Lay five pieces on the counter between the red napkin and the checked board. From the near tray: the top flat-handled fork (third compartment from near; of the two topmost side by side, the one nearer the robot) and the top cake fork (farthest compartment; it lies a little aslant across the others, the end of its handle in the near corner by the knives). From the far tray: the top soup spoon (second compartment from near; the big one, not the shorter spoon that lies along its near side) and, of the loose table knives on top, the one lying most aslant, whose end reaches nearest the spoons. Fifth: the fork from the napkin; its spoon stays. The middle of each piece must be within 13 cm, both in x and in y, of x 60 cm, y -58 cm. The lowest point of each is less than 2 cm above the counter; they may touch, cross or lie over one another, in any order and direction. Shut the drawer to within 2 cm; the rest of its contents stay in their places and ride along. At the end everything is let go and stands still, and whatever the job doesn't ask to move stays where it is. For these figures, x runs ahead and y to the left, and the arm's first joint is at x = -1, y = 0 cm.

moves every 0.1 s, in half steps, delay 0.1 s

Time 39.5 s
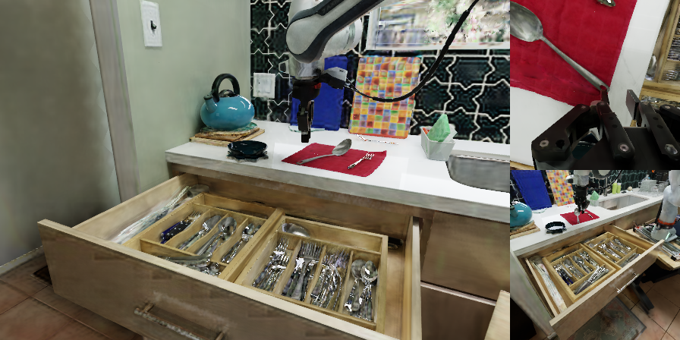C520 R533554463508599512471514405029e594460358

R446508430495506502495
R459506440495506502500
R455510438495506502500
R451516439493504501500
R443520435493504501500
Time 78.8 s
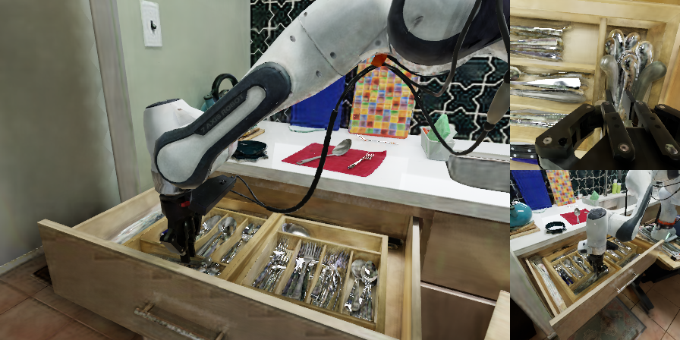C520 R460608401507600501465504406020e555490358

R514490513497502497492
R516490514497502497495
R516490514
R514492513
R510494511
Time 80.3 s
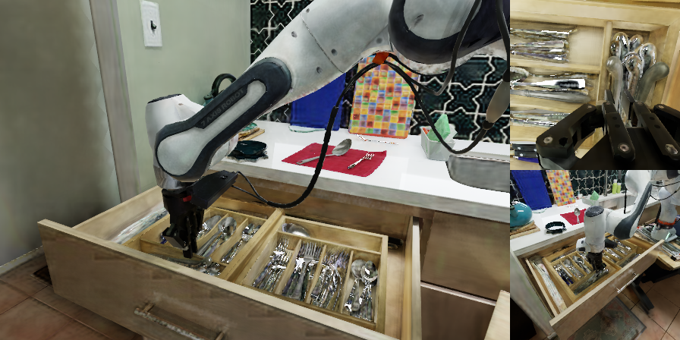C520 R461606403508600500465503407019e556489359

hold
hold
hold
hold
R500502500
R498504499
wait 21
R501504503
R501508503
R501512503
R500514504
R502516505
R500516504
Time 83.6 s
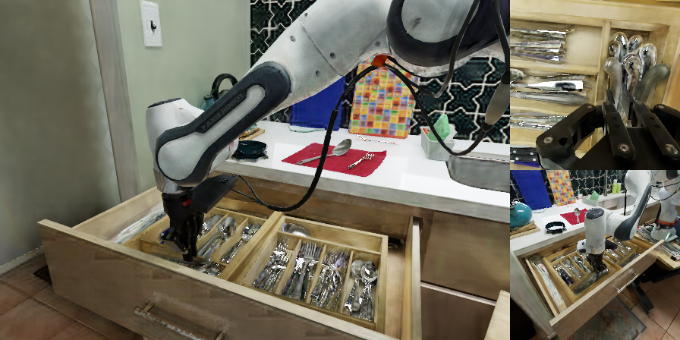C520 R461608402508600500465503406019e555490359

R500514504
R500514504
R501514503
R499516502
R499520502
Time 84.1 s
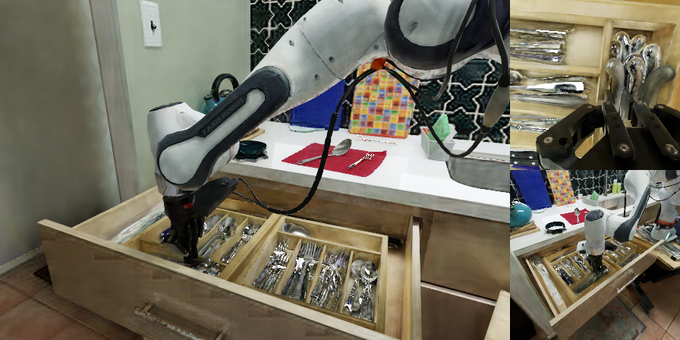C520 R461610403508600500464503407018e555491359

R499524502
R499522502
R499522502
R499522502
R499522502
R499522502
R499522502
R499522502
R499522502
R500526500
R502528501
R502532501
R502534501
R502534501
R502534501
R502534501
R502534501
R502534501501500498481
R502534501501500498481
R502532501501500498485
R504528502501500498489
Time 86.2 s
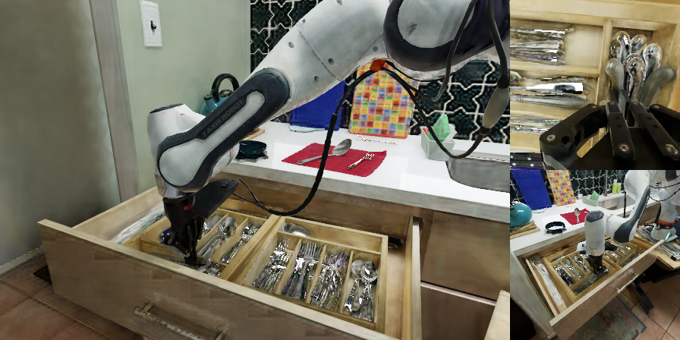C520 R461611403508600500465503407010e555491359

R504528502501500498489
R504528502501500498490
R504528502
R504528502
R504528502
R504528502
R504528502
R504528502
R504528502
R504528502
R504528502
R504528502
R504528502
R504528502
R502522501
R502516501
R502514501
R502514501
R502514501501500498514
R502514501501500498505
R502514501501500498505
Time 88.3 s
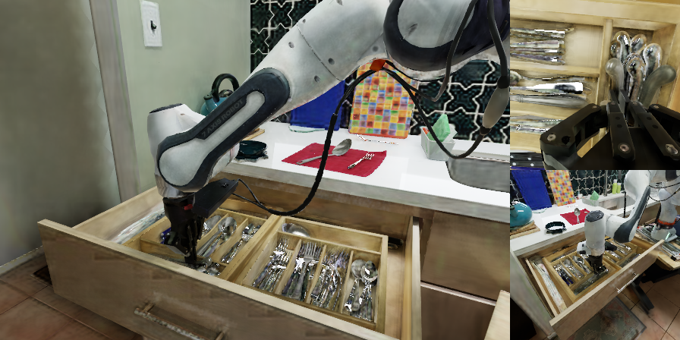C520 R461610403507600500464503407013e555491359

R503516499
R503514499
R503512499
R503512499
R503512499
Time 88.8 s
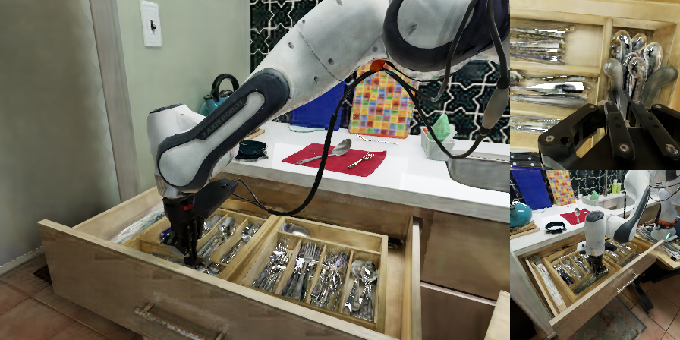C520 R461611403507600500464503407014e555491359

R503512499
R503512499
R503512499
R503514499
R503516499
R503516499
R503518499
R503518499501500498506
R503518499501500498506
R503518499501500498505
R505524498
R507524499
R507524499
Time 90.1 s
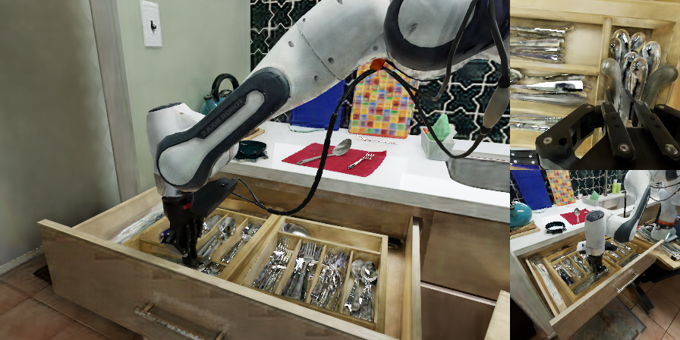C520 R461610403507600501464503407020e555491359

R507524499
R507524499
R507522499
R507522499
R507526499
R507528499
R507530499
R507534499
R507536499
R507540499
R507540499
R507540499
R507540499
R507540499
R507540499
R507540499
R507540499
R507540499
R504526500
R503514499
R502502501
R502490501
R497476503
R493464506
R475462513
R461464518
R467472514
R462484516
R464492517
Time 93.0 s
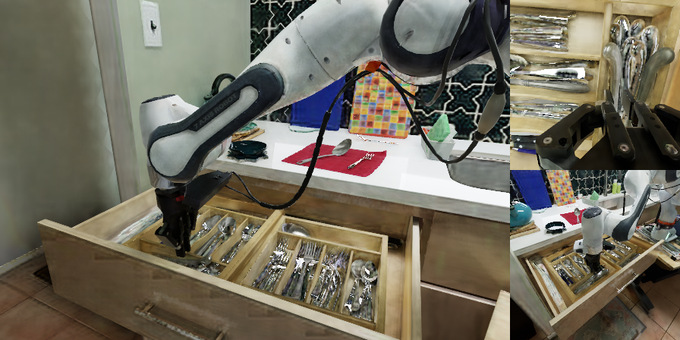C520 R456606405506600501464504407020e553494359

R465494519
R468492518
R473490516
R477488516
R480486515
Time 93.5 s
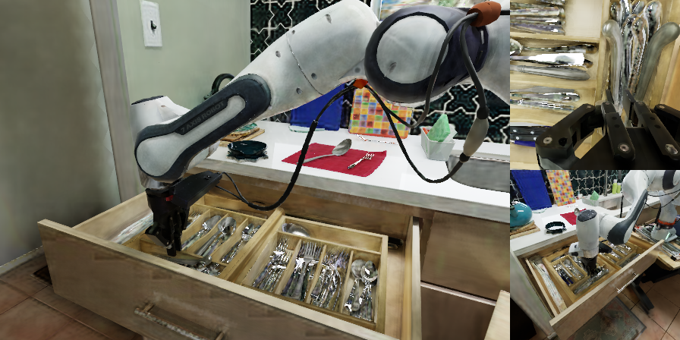C520 R451607407506600501463503407020e550501359

R481486513
R483486514
R485486513
R491486509
R497486507
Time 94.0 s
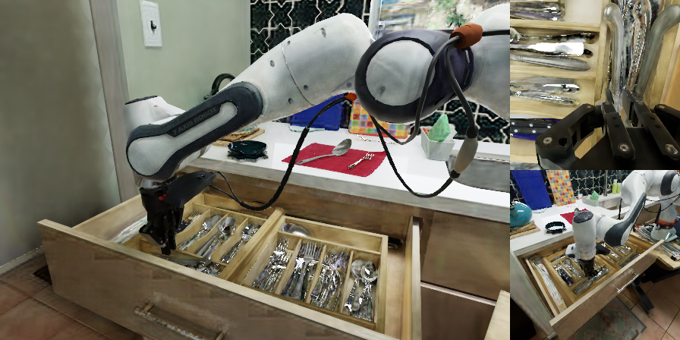C520 R447607408506600501463503407020e548507359

R501484507
R504484506497496497500
R505482504498496495500
R503484503
R502490501
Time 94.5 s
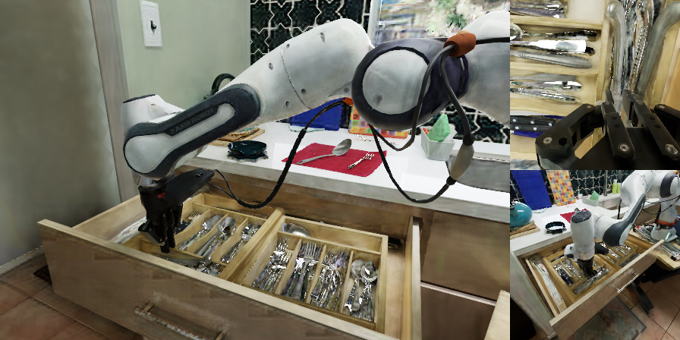C520 R447606409508600501464504407020e547509359

hold
hold
R501504498
hold
hold
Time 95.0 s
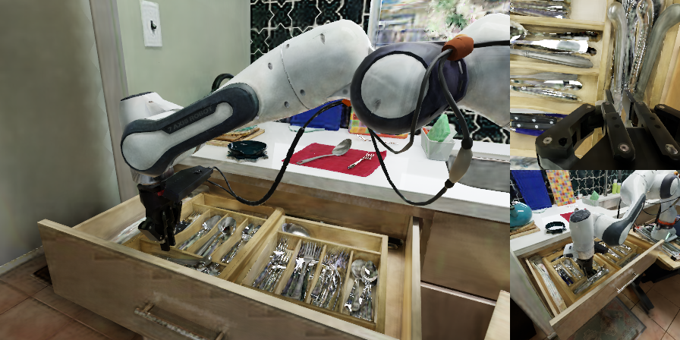C520 R447606410509600501465504407020e547510359

hold
hold
hold
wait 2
R507502494500500500491
R512504488500500500491
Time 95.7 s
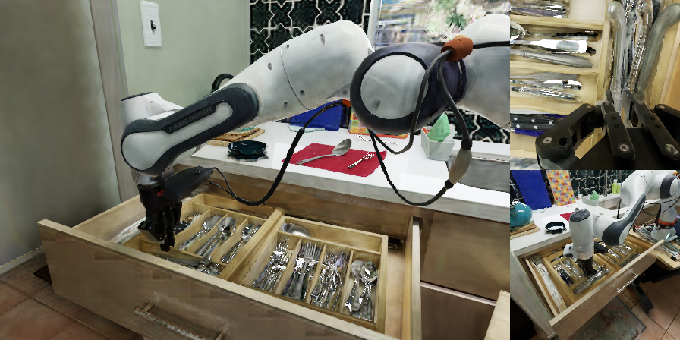C520 R447606409508600500464503407019e547510359

R518510484500500500494
R522514481
R521516483
R519514487
R517512492
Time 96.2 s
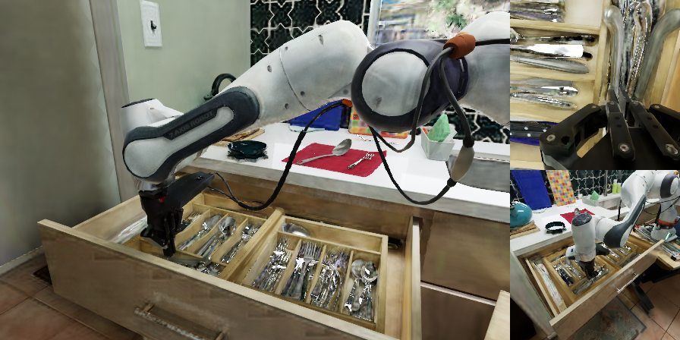C520 R448609407509600500465503406011e547509359

R515512496
R512510497
R510510498
R508510497
R506510496
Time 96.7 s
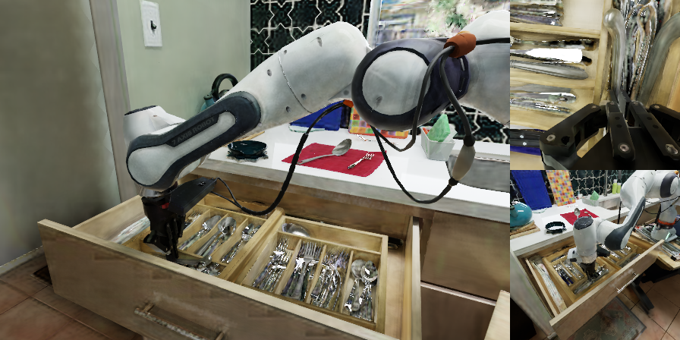C520 R449612407510600500466503406011e547509359

R506514496
R505516494
R505518494
R505520494
R505520494
R505520494
R505520494
R505520494
R505520494
R505520494
R505520494
R505520494
R505516498
R505514502
R506514505
R509512510
R510512513
R511512516
R511512516
R511512516
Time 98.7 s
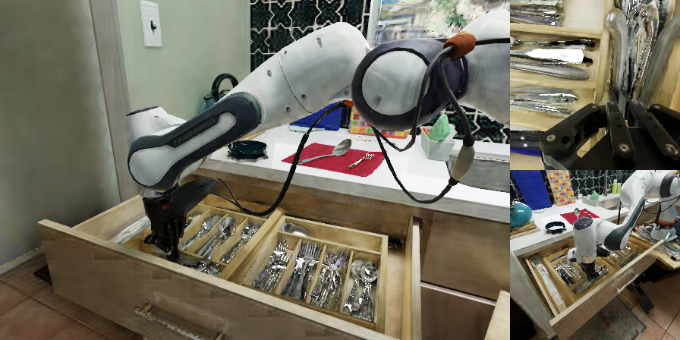C520 R450613407509600499465503406011e547509359

R511512514
R511512514
R511512514
R511512514
R511512514
R511512514
R511512514
R511512514
R507512508
R505514504
R505514504503502503505
R505514504503502503505
R506514505
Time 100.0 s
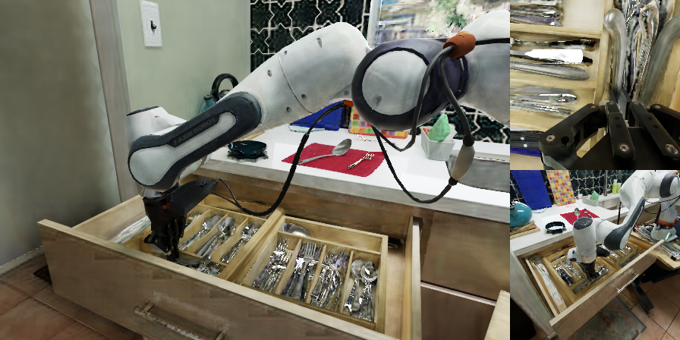C520 R450612407509600499465503406014e547509359

R508518506
R508518506
R508518506
R508518506
R508518506
R508518506
R508518506
R509518504493502506500
R509520504485502509500
R510522502475500513500
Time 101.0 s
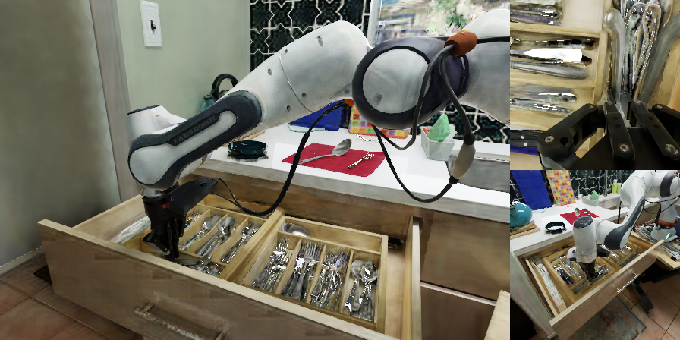C520 R449612407508600498464501407016e548508360

R510524502470500513500
R510526502467500514500
R509528504468500512500
R509530504477498507500
R510532507485498504500
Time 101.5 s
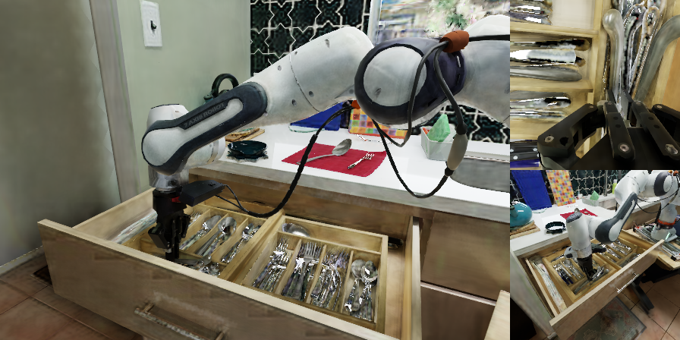C520 R449612407499598481464482408016e551509365

R510532507493498501500
R510534507
R510534507
R510532507
R510532507
R510532507
R510532507
R510532507
R506520505
R505508502
R504500502
R504490502499500497500
R507484503
R509480504502500496500
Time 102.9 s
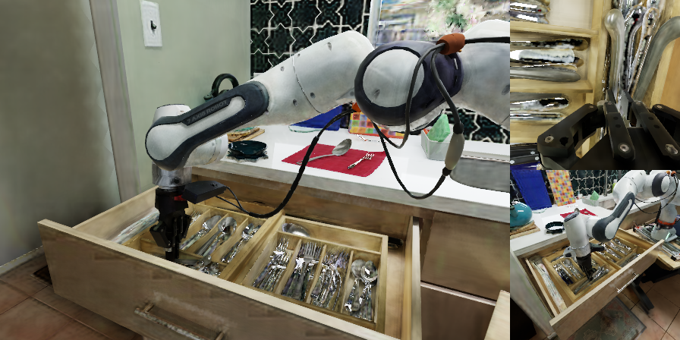C520 R449612406498597477465478409016e552511367

R510482507502500496495
R512482508502500496495
R510482507502500496504
R509484504502498496508
R509484504503498497506
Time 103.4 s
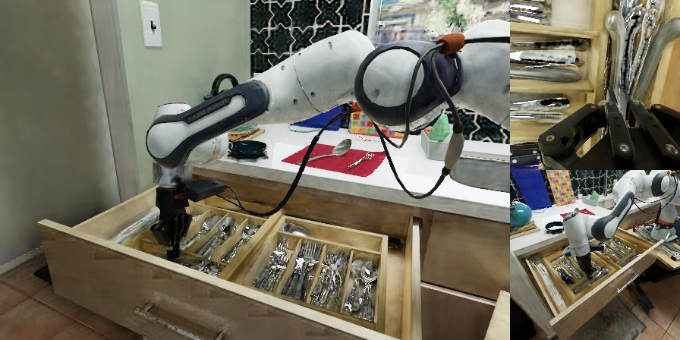C520 R450611407498597477465477409016e552511367

R511486509
R512488508
R510488507
R511492505
R509496500
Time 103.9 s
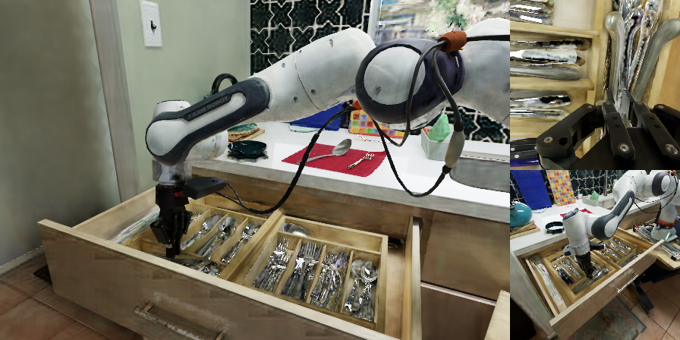C520 R450610408499598478465479409018e552510367

R507500494
R503504493
R501506492
R499510493
R498508495
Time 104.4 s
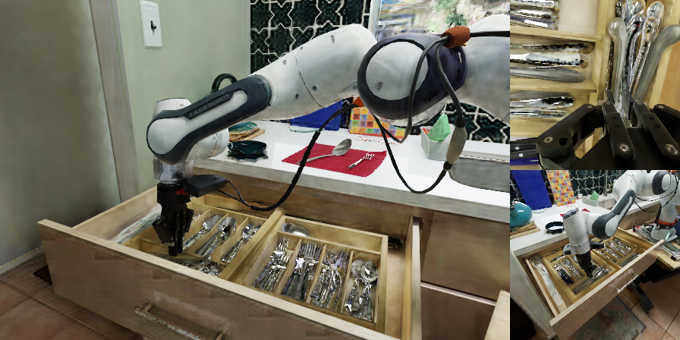C520 R451609408500598479466480408018e553509367

R496506498
R496504500
R495504502
R495504502
R495504502
R495504502
R495504502
R495504502
R495504502
R493506501
R494508499
R494512499
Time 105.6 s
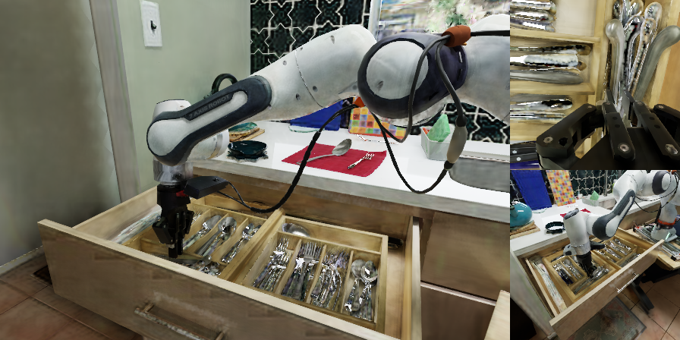C520 R451610407500598478465479408018e553508367

R494516499
R496518500
R496522500
R497526501
R497528503
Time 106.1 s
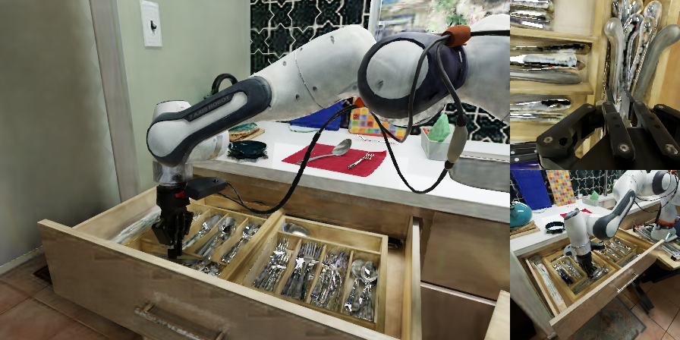C520 R451610407500598478465479409018e553508367

R498532504
R499534506
R499534508
R500536509
R500538509
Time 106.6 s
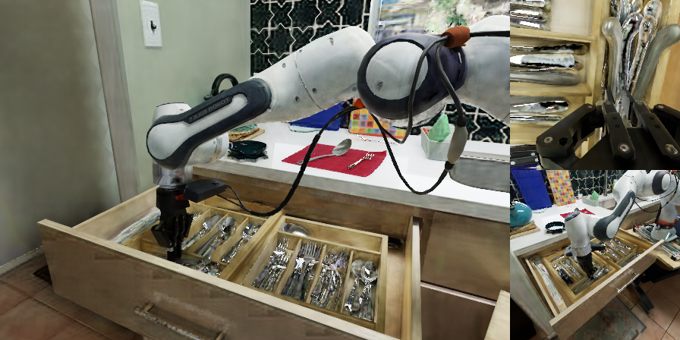C520 R451611406499598478465479409018e553508367

R500542509
R500542509
R500542509
R500542509
R500542509
R500542509
R500542509
R500542509
R500542509
R501528507
R500514504
R501500503
R499486502
R504470502503498499500
R507456503506496501500
R517446501509492500500
R527440494512490499500
R534450489511476500511
R540462485511464500511
R542476484510454502508
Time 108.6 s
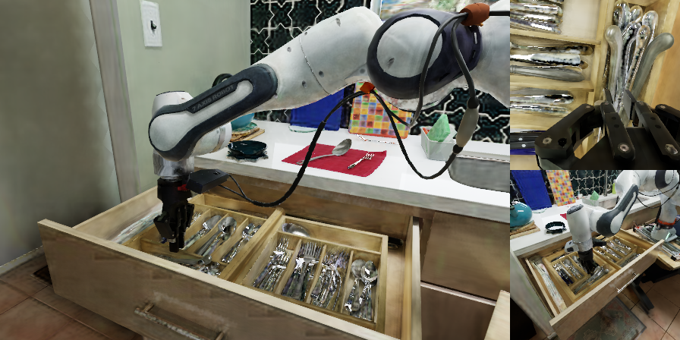C520 R453605407500599483471484406026e555501366

R545482483509450504500
R542486484509446504500
R544484485509446504500
R542482484509446504500
R541480486511446505500
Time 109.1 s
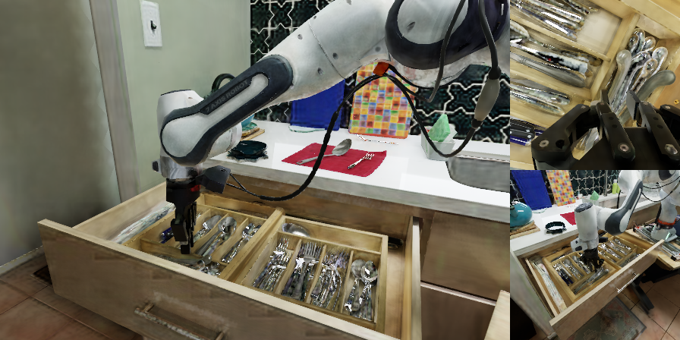C520 R460605405502599490500490400030e559492365

R540478485511446505500
R540478485511446505500
R539478487509446504500
R537478490509450504500
R529480493506460505500
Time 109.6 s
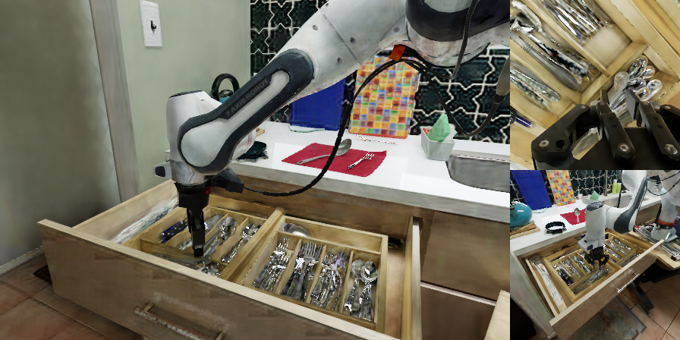C520 R466604403502600497531496405030e564485364

R524482495505474504500
R520484496503484503500
R514486498502490501500
R507490499502492501500
R502494501501494503500
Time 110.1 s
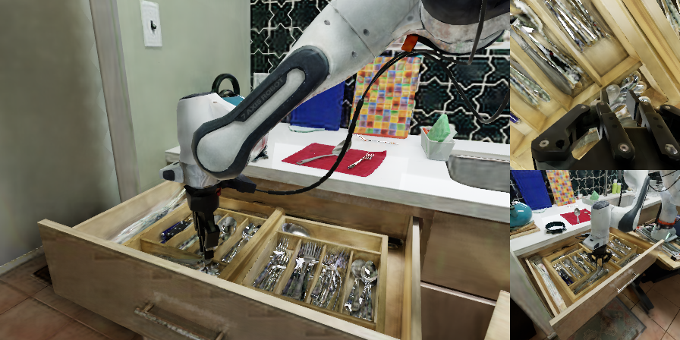C520 R471605402501600499542498409030e567481364

R498494504501494503500
R498490505501494503500
R494486508
R492484507
R492484507
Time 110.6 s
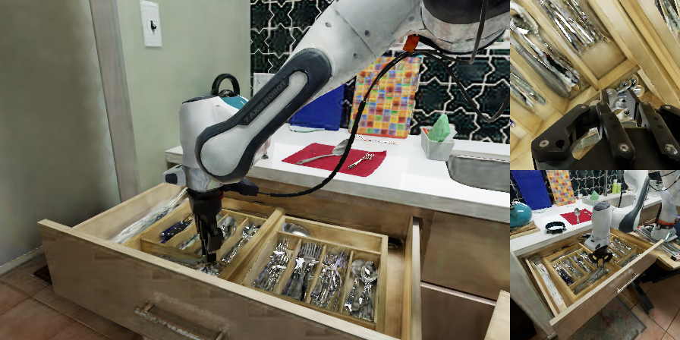C520 R472606401501600499543498410030e567480364

R492484507
R493484506
R494488504
R497492503
hold
